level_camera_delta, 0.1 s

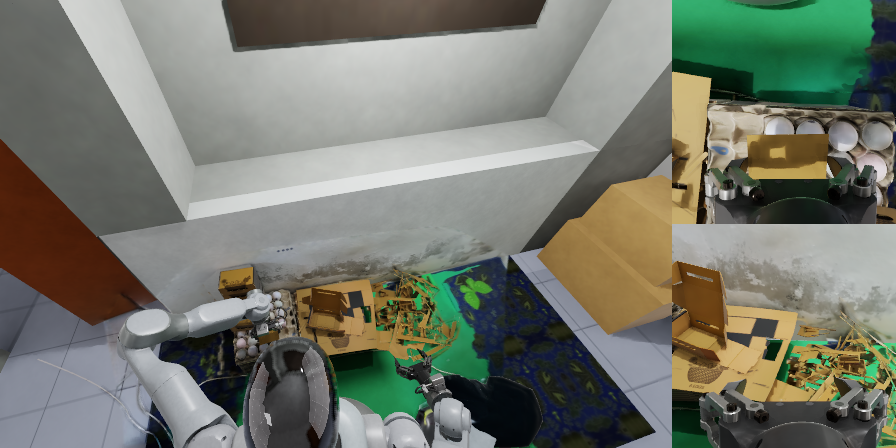R 268 1149 370, -23 57 79, 96 -3 29, 97. L -303 1245 474, -3 100 2, -95 -2 -32, 85. Camera 1543, 0 74 68, 100 0 0

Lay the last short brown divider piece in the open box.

L501497501500500500489
